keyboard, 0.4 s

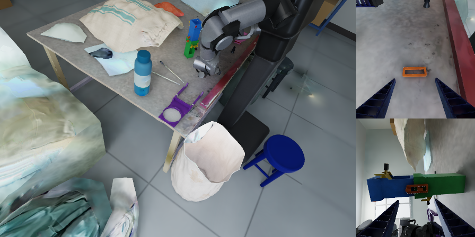R 300 733 1196, -94 5 -34, 5 100 2, 68. L 366 836 1015, 39 58 71, 88 0 -48, 77. Camera 868, 14 81 57, 99 -17 0

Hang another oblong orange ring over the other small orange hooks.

L> d10 f13 w19
